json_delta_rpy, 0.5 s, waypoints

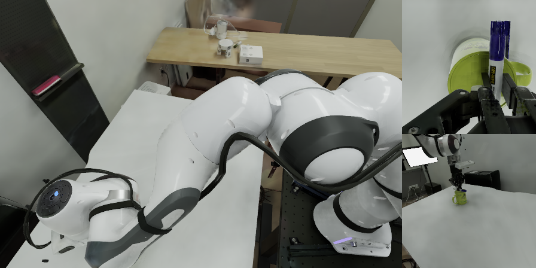R 661 248 120, -2 -1 -100, -100 1 2, 15. Camera 373 317 830, 17 -60 -78, -96 -27 0

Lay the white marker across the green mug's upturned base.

{"arm": {"position": {"x": 13.0, "y": 5.9, "z": -8.3}, "rotation": {"roll": 0.9, "pitch": -1.4, "yaw": 0.3}, "grip": 0.00}}
